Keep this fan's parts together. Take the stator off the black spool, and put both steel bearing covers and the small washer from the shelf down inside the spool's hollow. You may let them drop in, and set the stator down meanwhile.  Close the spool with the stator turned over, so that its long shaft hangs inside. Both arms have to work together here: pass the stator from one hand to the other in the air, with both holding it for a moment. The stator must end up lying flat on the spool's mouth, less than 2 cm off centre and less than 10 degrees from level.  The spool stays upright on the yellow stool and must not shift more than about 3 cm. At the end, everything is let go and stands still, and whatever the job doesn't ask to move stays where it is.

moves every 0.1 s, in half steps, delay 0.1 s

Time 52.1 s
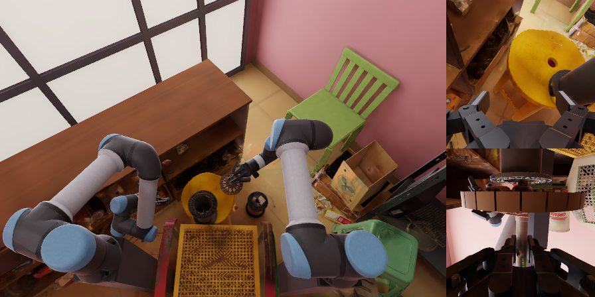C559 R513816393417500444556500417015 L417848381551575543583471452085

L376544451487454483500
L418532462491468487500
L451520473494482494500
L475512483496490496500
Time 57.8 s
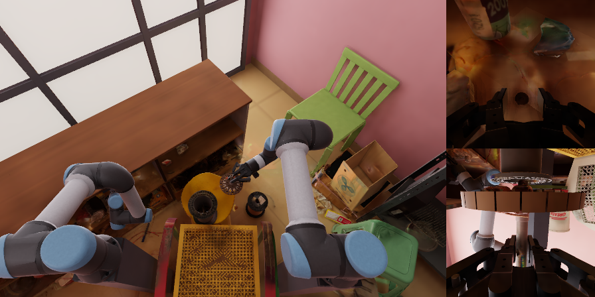C559 R513816393417500444556500417015 L334890406463579549580500560040

L500512498
L500510498
L498510498
L498510500
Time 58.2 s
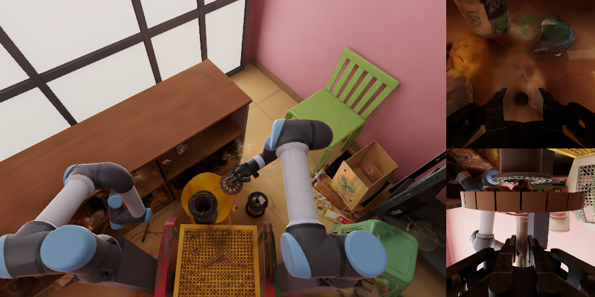C559 R513816393417500444556500417015 L333891406463579548580500560040

L498510500
L498510500
L498510500
L498510500
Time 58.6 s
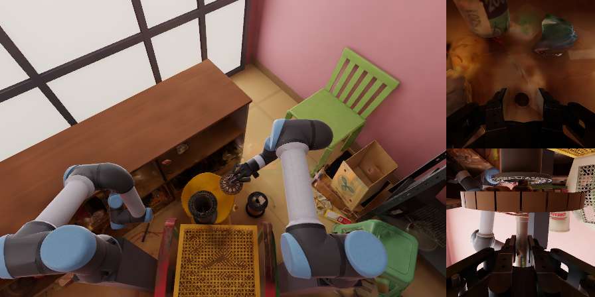C559 R513816393417500444556500417015 L333892406463579548580500560040

L498510500
L498510500
L500508500
L500506498
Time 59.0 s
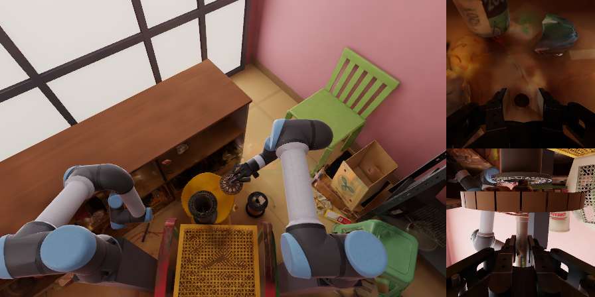C559 R513816393417500444556500417015 L333893407463579548580500560040

L500504498
L500504496
L500502496
L500502496
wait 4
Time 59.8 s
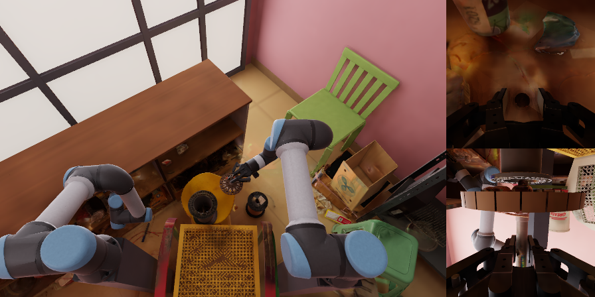C559 R513816393417500444556500417015 L333894406463580548580500560040

hold
L500500500500500498460
L500500500500500498460
L500500502500500498460
hold
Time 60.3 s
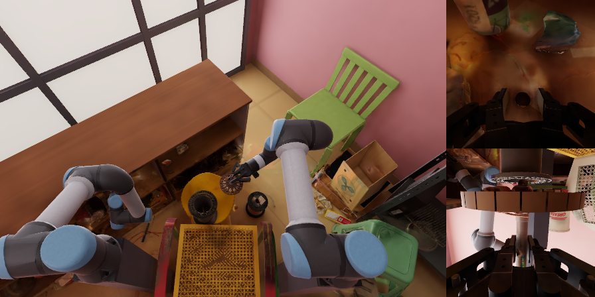C559 R513816393417500444556500417015 L333894406464580548580500560033

L500498504500500500473
L500498504500500500481
L500498504500500500481
L500498504500500500481
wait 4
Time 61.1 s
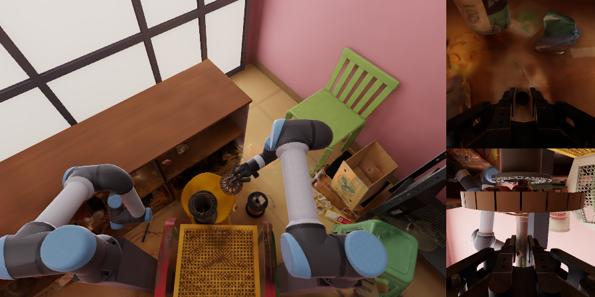C559 R513816393417500444556500417015 L333894406464580548580500560019

L504488496
L507478490
L509468484
L509466484
L511462483502500502490
L511462481
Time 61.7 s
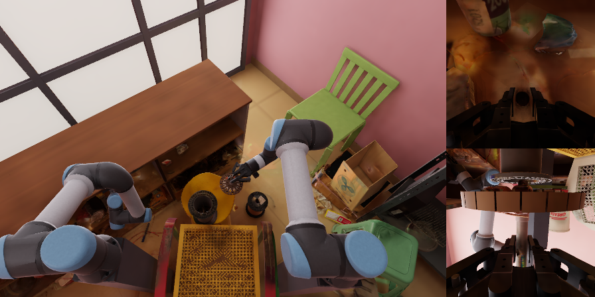C559 R513816393417500444556500417015 L333891405464580548580500560019

L513460479504500504490
L513462481
L511472487
L506482492
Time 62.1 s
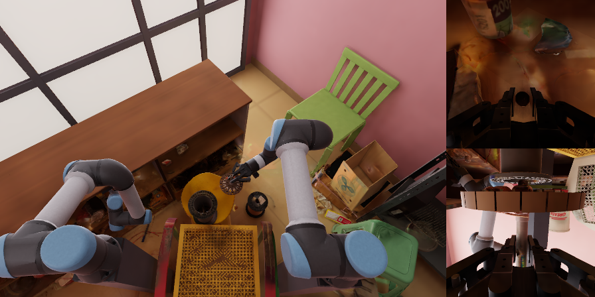C559 R513816393417500444556500417015 L335886402463579549580500560019

L504490496
L502494498
hold
hold
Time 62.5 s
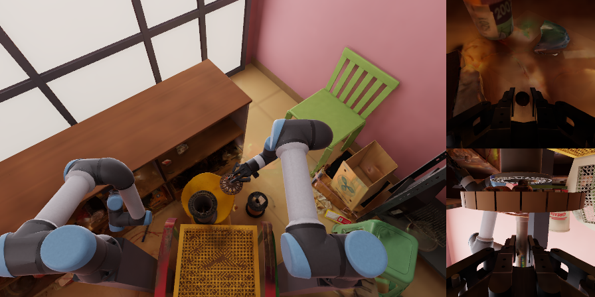C559 R513816393417500444556500417015 L335885401463579549580500560019

hold
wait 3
L512498495500506498490
L545490478496520492490
L591474453495540484490
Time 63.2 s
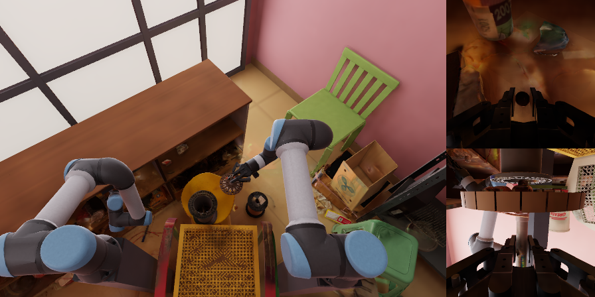C559 R513816393417500444556500417015 L336884401463579550580500559019

L640452423491562476490
L682424396490580469490
L707394375492590466490
L666408399494572472490
